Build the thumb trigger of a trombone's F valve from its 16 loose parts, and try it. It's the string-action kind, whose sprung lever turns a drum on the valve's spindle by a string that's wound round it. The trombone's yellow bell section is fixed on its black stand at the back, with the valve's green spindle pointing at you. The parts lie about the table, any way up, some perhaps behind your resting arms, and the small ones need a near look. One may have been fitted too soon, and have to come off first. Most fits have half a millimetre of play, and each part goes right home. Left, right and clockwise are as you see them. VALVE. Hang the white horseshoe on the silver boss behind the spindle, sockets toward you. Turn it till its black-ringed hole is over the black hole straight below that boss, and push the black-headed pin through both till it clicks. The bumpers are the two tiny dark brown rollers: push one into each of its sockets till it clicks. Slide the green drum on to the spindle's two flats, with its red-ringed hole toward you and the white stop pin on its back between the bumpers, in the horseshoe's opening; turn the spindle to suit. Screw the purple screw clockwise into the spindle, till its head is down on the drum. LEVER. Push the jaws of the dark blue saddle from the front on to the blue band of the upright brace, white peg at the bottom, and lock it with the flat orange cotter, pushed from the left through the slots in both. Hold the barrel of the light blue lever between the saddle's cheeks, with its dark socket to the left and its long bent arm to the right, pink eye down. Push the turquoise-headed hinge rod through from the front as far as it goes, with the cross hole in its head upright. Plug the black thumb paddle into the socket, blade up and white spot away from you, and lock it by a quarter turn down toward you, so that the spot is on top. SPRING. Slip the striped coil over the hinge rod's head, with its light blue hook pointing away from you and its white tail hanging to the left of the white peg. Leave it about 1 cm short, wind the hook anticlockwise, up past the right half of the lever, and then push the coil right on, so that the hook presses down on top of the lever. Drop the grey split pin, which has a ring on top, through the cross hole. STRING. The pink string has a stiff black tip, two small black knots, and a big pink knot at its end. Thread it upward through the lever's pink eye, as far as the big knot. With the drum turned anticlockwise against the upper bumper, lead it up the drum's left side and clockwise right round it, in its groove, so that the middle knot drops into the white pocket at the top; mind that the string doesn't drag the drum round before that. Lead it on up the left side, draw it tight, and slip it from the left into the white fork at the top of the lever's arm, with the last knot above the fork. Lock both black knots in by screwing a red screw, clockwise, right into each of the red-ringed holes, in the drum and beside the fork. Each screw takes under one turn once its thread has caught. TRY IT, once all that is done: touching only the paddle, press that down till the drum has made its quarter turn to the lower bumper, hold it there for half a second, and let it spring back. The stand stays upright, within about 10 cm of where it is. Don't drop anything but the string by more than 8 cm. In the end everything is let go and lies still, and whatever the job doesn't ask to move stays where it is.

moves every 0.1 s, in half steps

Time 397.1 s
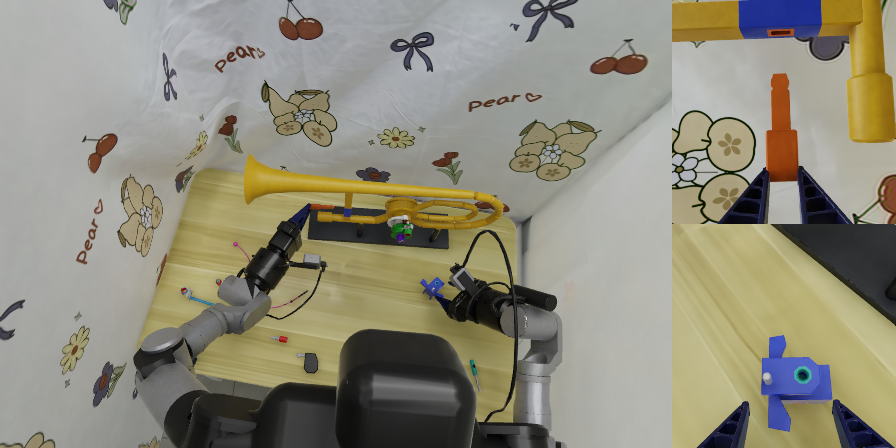C566 R572802341451571550571500570053e596754242 L487779389556499583500600501019e422741283

R489514513
R491512511e512494503
R491510509e516492501
R494508504
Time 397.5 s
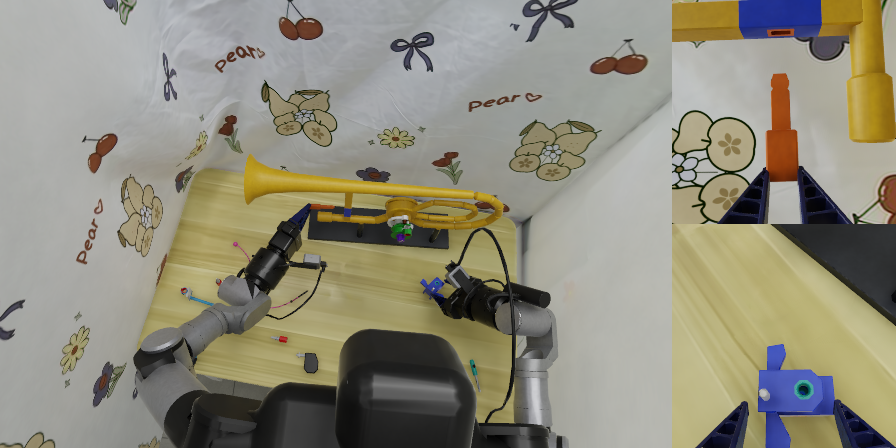C566 R570805343450571550571500570054e598754244 L487779389556499583500600501019e422741283

R494506504
R494506506
R493508508
R493508508e512494503
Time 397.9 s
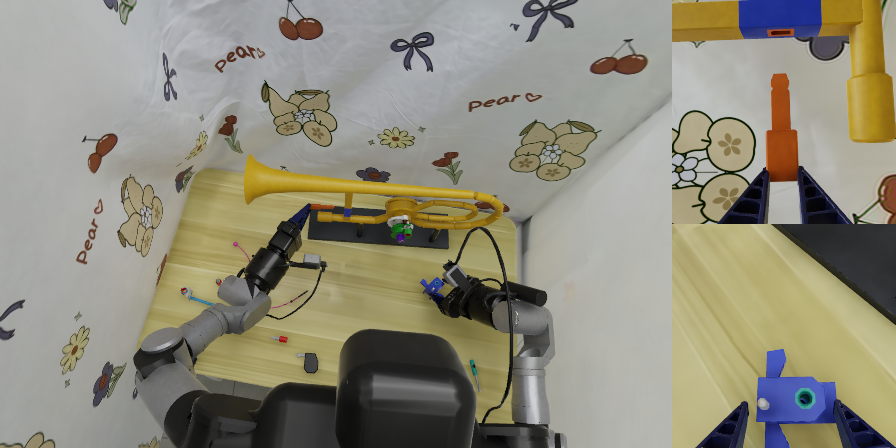C566 R569806344450571550571500570054e597754245 L487779389556499583500600501019e422741283

R496504504e516492499
hold
R498500500500500500460
R498500500502500500460
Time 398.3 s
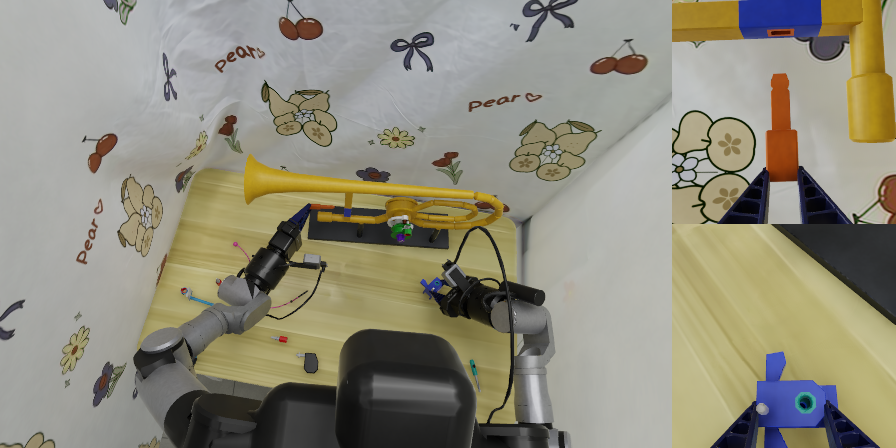C566 R569807344450571550571500570041e599753245 L487779389556499583500600501019e422741283

R500500500502500500461
R498500500500500500460
R498500500500500500460
hold
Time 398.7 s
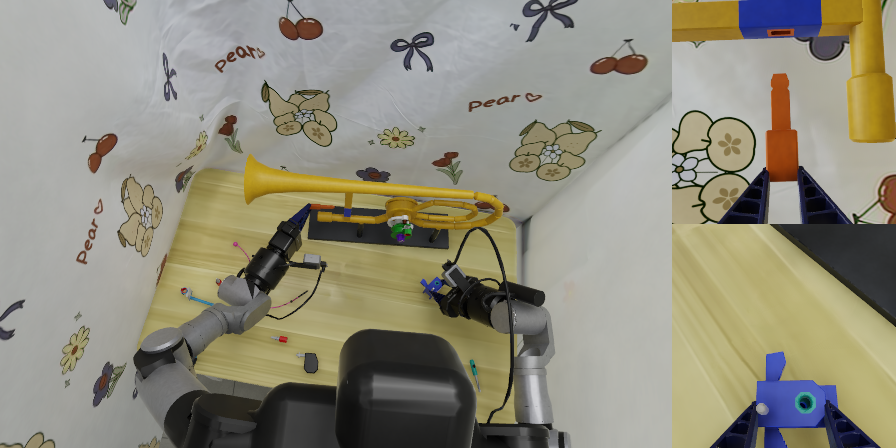C566 R569807344451571551571500570041e599753245 L487779389556499583500600501019e420739283

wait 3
R500482500 L495488478491510509490
R500466500 L489476457483522517490
R504456504 L487466449481526517490
R502454504 L495468446479528517490
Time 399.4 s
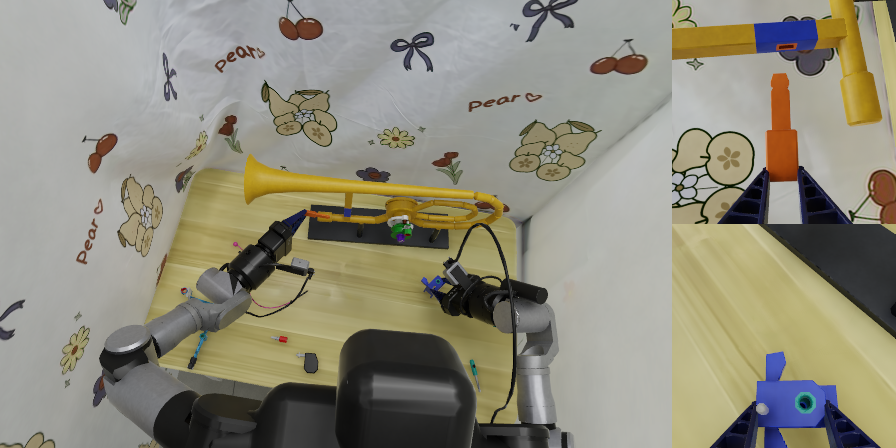C566 R568801344450571550571500570041e600752245 L484774381567516572488599489019e408727282

R502470504 L497476460485522515490
R502490504 L500484474491514511490
L501494480492508506490
L499494486496506504490
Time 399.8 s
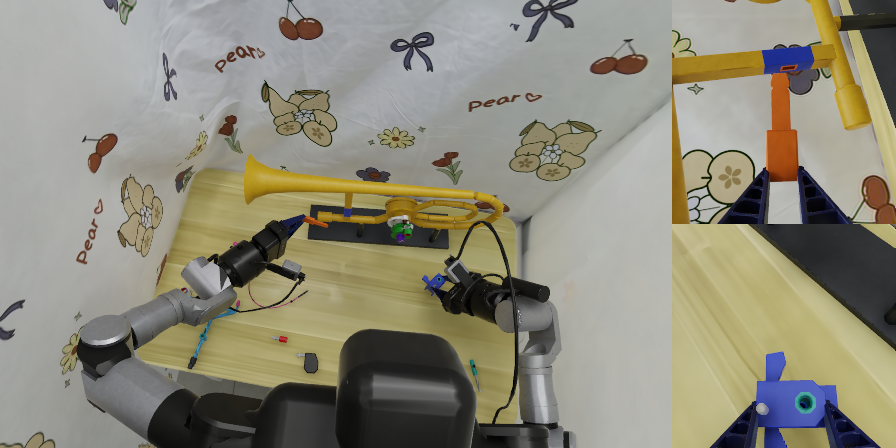C566 R568798344450571550571500570041e601752245 L484771376572525565481597484019e403715284

L499496488496506504490
L497496490496506504490
L497496490496506504490
L497496488496504504490
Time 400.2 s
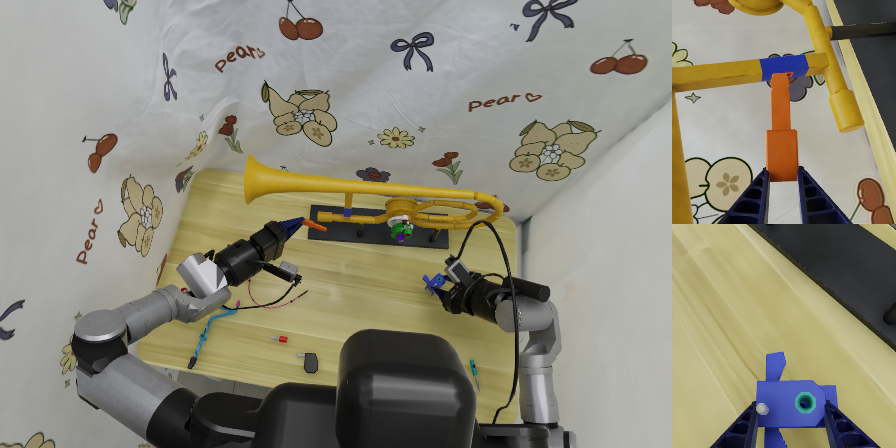C566 R569798344450571551571500570041e601752245 L483770374574529561477596482019e402710285

L499494490496504502490
L500500494
hold
hold
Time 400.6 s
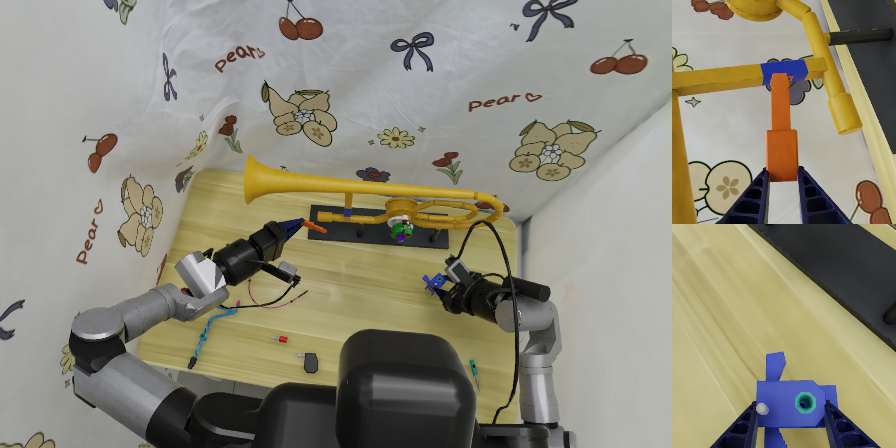C566 R569798345450571551571500570041e601752245 L483769373574530559477595480019e401708286

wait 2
R498500500e500500500
R492498501498502504490e500500500
R484498501497506510490e498502500
R478496501495508514490e496502500
R470496500493510518490e494502500
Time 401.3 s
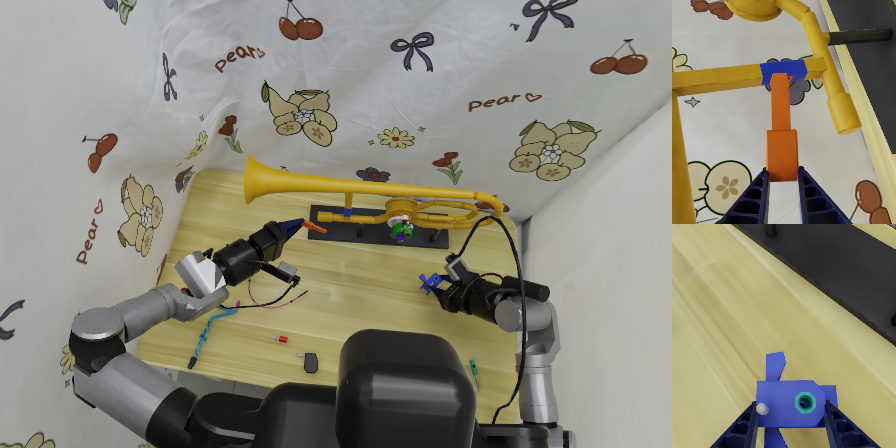C566 R566797345447568551574508566041e601752245 L483769373574531559476595480019e401708285

R462494500491512523490e494504502
R456494501488514527490e492504503
R450492501486516531490e492504503
R446488503484518535490e490504503
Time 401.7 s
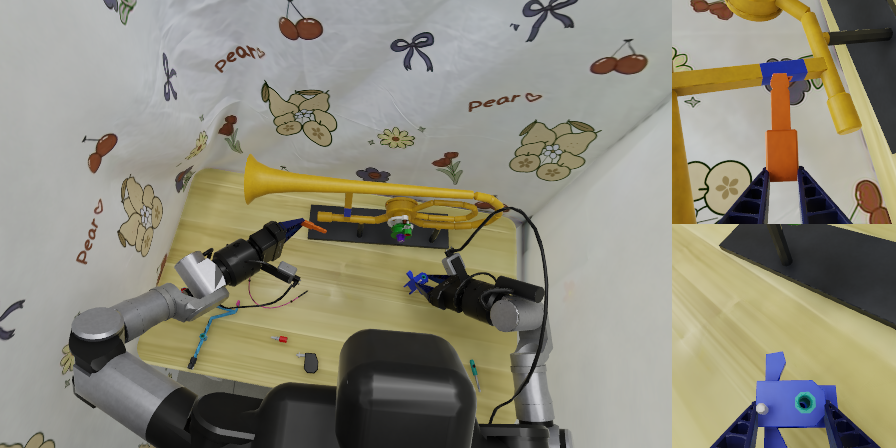C566 R556795345439560552578530555041e599753246 L483769373574531559476595480019e401708285

R444486502480520537490e490506503
R442482504478520539490e488506505
R440478504477520542490e488506505
R440476504473522546490e488506505
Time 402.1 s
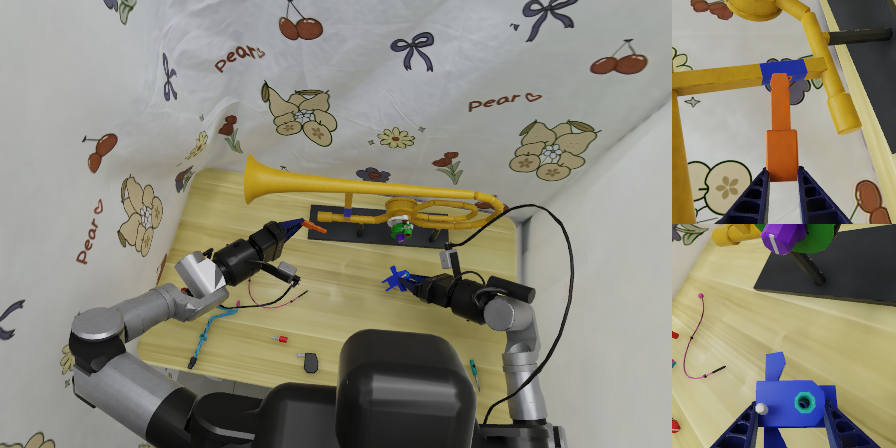C566 R544790346431549553570562535041e597754246 L483769373574531559476595480019e401708285

R440474504469522548490e488506503
R442474504465522550490e486506505
R442470504463522552490e486506503
R444470506459522553490e486506503
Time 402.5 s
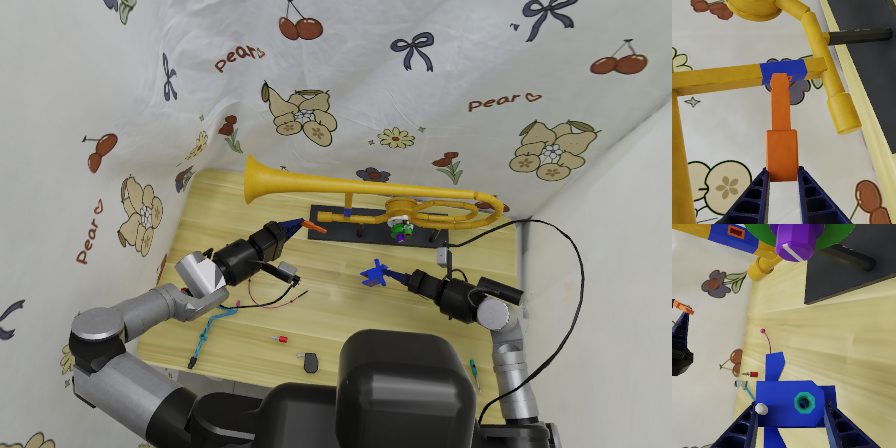C566 R532784347424535554543590503041e595755247 L483769373574531559476595480019e401708285

R446468507457520553490e484506505
R450466507455520555490e484506505
R454468509454520557490e484506503
R459470511450518557490e484506503
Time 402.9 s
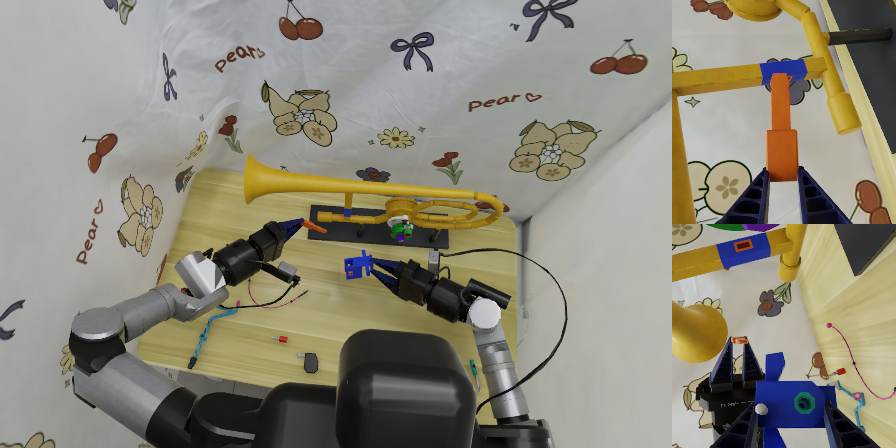C566 R523776350420521557500594466041e592756248 L483769373574531559476595480019e401708285

R463472512448516557490e484506505
R467472514448514557490e484504505
R471476514446514558490e484504503
R473480516444512558490e484504503
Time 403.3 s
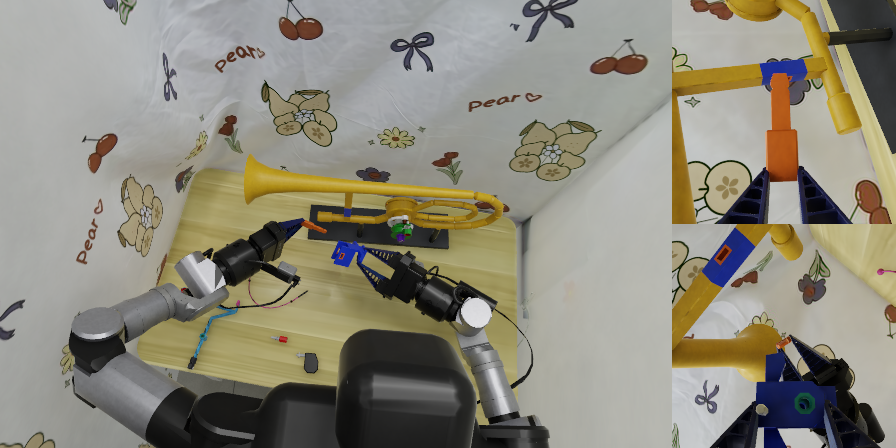C566 R517770353420509560458562434041e589757249 L483769373574531559476595480019e401708285

R475484516444510558490e484504503
R481488517444510558490e484504503
R483492517443510556490e484504501
R485498517445508554490e484504503
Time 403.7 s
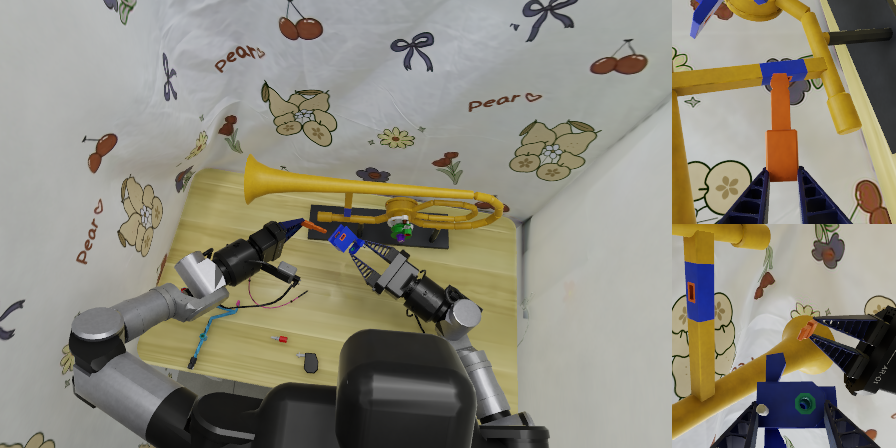C566 R513767357423502564436506423041e586758250 L483769373574531559476595480019e401708285

R485500517447506555490e484504503
R487506519447506553490e484504503
R487510517447506551490e484504503
R489512515449506549490e486504501
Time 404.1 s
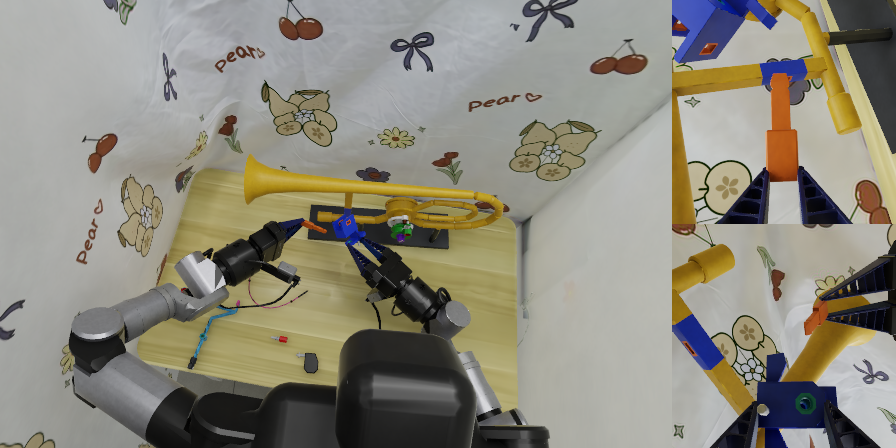C566 R512768361427498568441451436041e583758251 L483769373574531559476595480019e401708285

R489516513453504547490e486502503
R489518511455504545490e486502503
R489522511457504543490e488502503
R489522509460504539490e488502503
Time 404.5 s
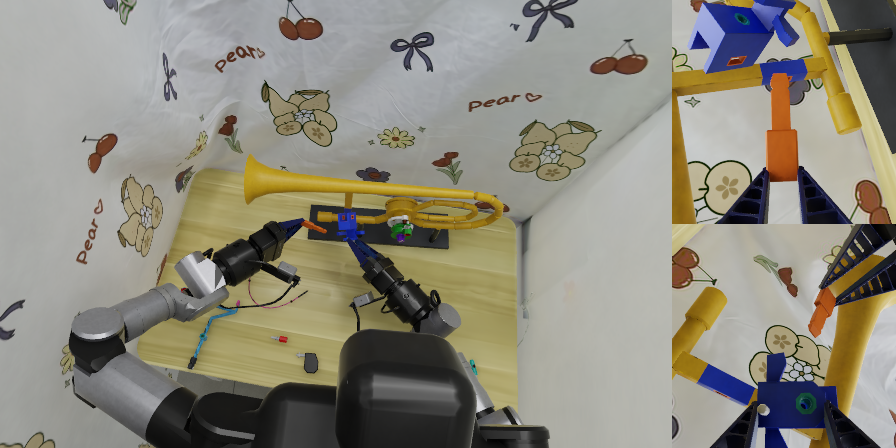C566 R511772364431497572463416461041e580759251 L483769373574531559476595480019e401708285

R490524507462504536490e488502501
R490522505466504534490e490502501
R490522503468502530490e490502503
R488520503472502528490e490502503
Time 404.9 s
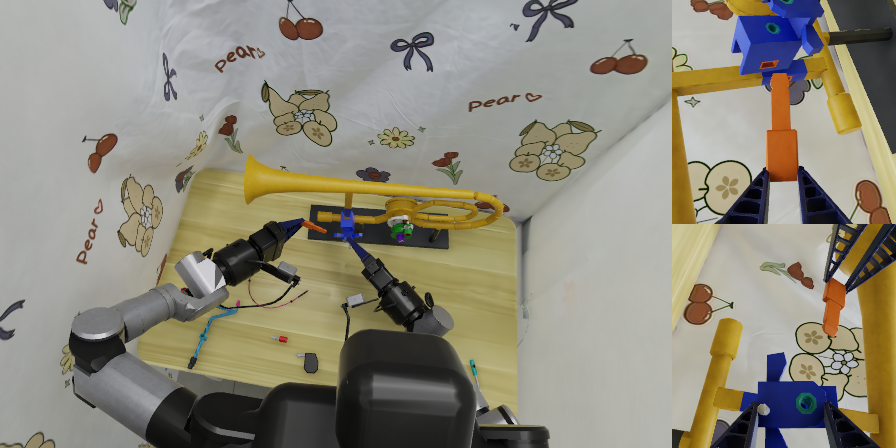C566 R509777366433499574485402485041e578759251 L483769373574531559476595480019e401708285

R490516503477502523490e492500503
R490516501481502519490e494500500
R494512500485502515490e494500500
R492508499489500511490e496500498
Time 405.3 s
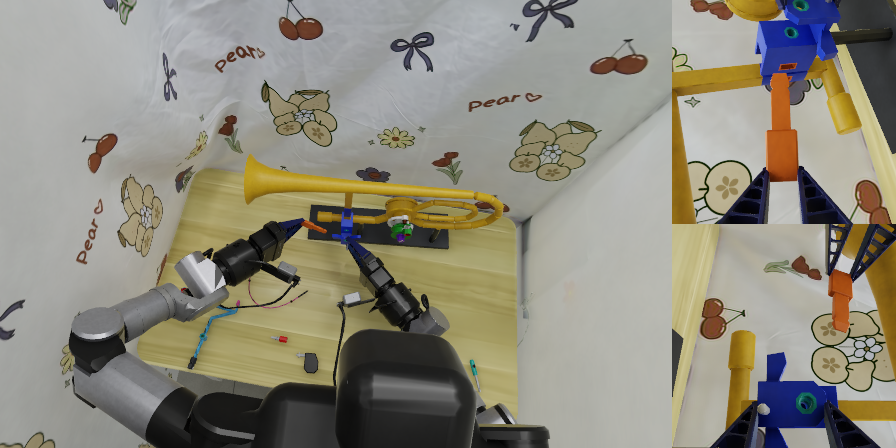C566 R509780366435500576498400498041e577759252 L483769373574531559476595480019e401708285

R494504498494500504490e498500498
R496502498e498500498
R496500498
R496498498
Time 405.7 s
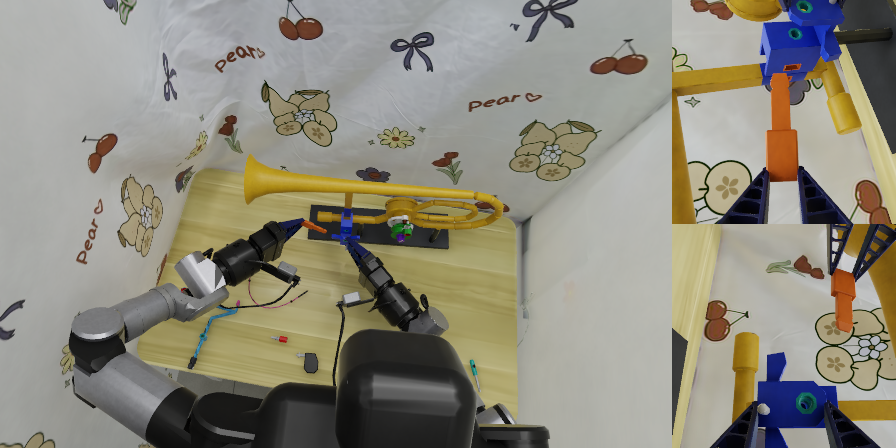C566 R508781366435501576499400500041e577759252 L483769373574531559476595480019e401708285

R498498498
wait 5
R500502504
R503502508
R503500512
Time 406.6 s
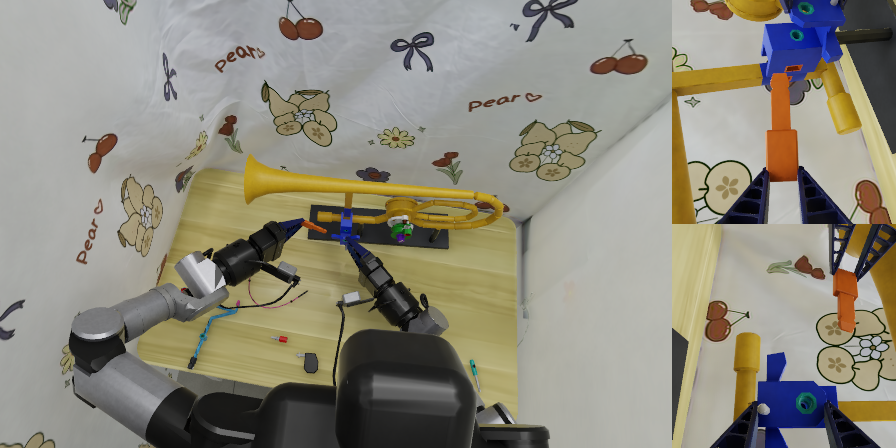C566 R508781367434501576499400500041e577759253 L483769373574531559476595480019e401708285

R503498514
R503498514
R503498510
R503498508
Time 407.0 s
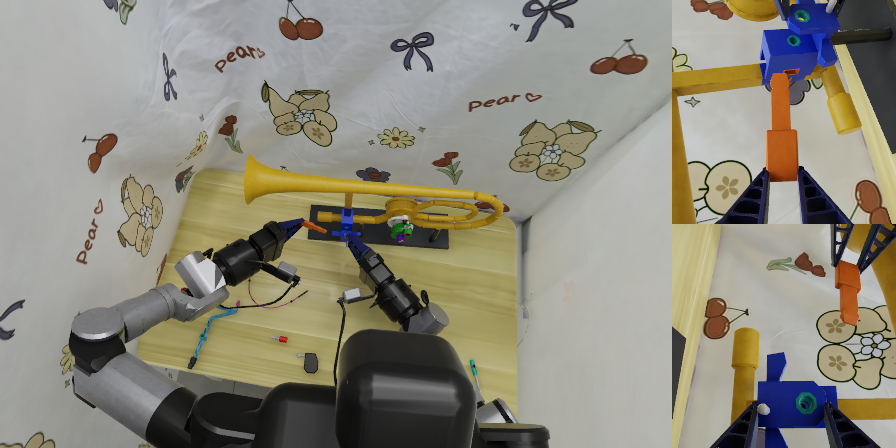C566 R509781369434501576499400500041e577759255 L483769373574531559476595480019e401708285

R501498508e509496513
R501498508e509496513
R501502508
R501502510
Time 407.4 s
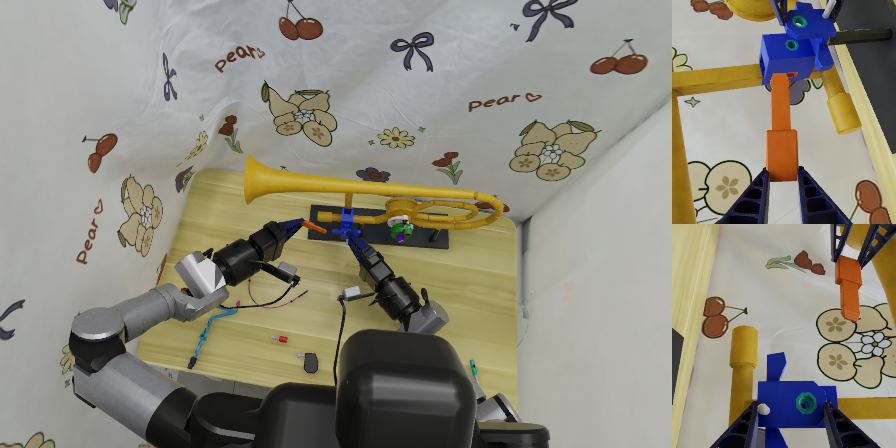C566 R509781370434501576499400500041e578758257 L483769373574531559476595480019e401708285

R501500512
R501498514
R501498512
R503498510
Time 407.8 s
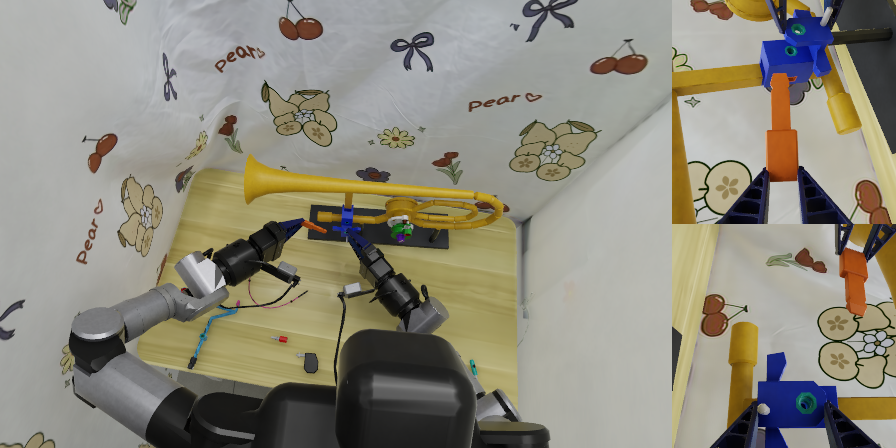C566 R509781372434501576499400500041e577758259 L483769373574531559476595480019e401708285

R503498512
R501498510
R501498508
R501498508
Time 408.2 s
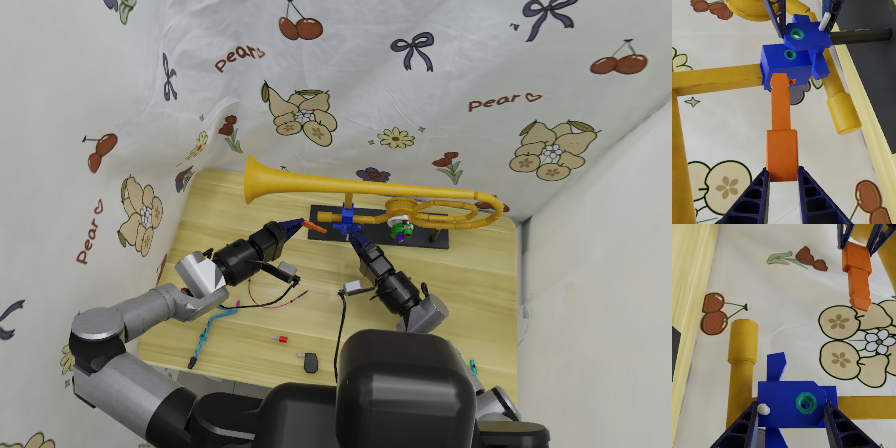C566 R509781374434501576499400500041e577757260 L483769373574531559476595480019e401708285

R501496508
R501498508
R500500500
hold
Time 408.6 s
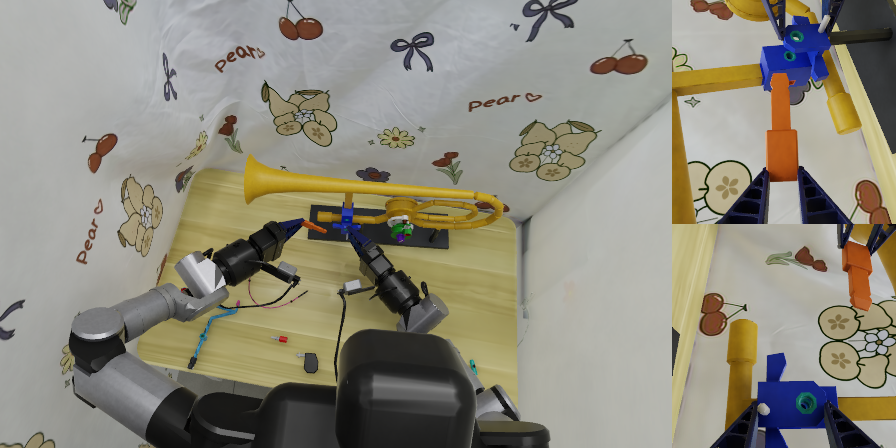C566 R509781374434501575499400500041e577757260 L483769373574531559476595480019e401709285

hold
hold
hold
L509514521510490493490
L517528543517480485490
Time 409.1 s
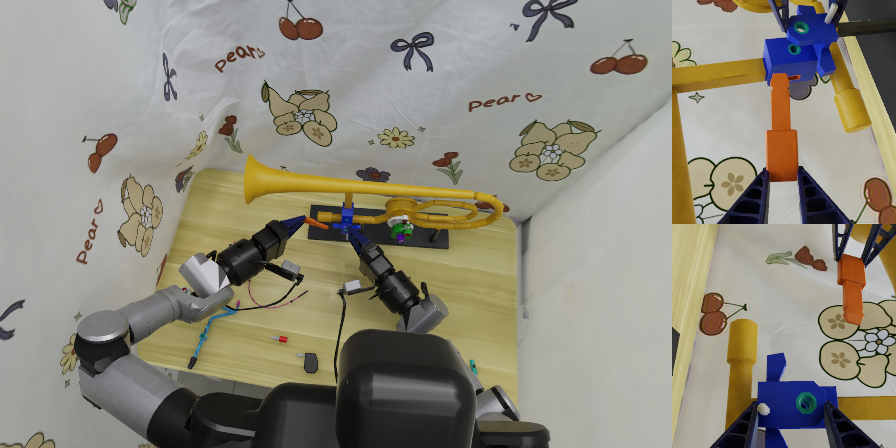C566 R509781374434500575499400500041e576757260 L485771376573525564480597485019e403714285

L509524523507486488490
L502518524507488490490
L508518534513486487490
L510528527509486487490
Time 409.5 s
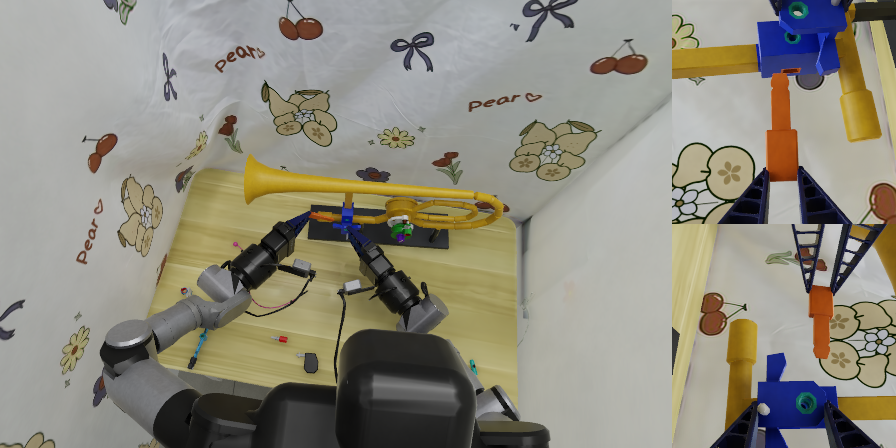C566 R509781374434500576499400500041e576757260 L488775382568513572490599491019e410728284

L501514518506492494490
L501510516504492496490
L503510518506492494490
L505510514506494494490
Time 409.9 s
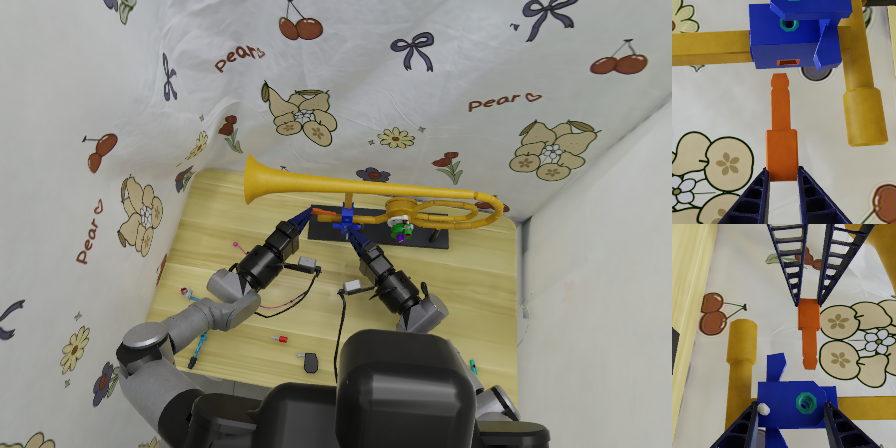C566 R509781374434500576499400500041e576757260 L488777386564507576495600495019e415734285

L503512512504494496490
L505508510504496496490
L503506508504496496490
L503506508504496498490
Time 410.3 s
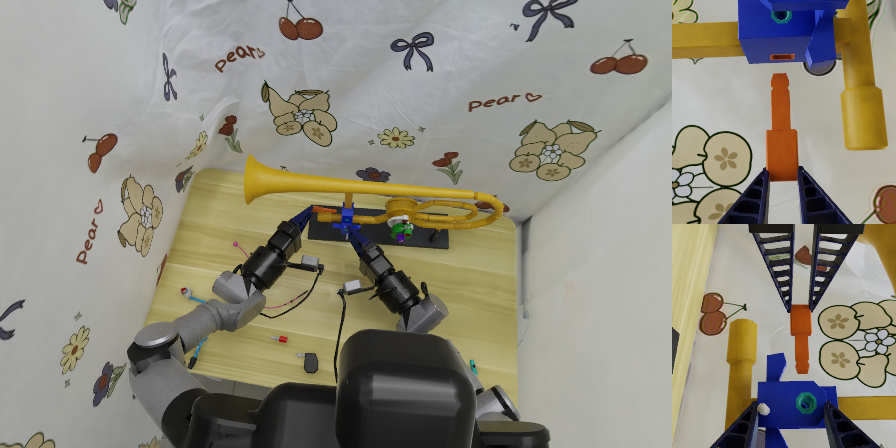C566 R509781374434500576499400500041e576757260 L489779388562503579498600498019e419737285

L504508508502496498490
L503506508502496498490
L502500506
L500498504
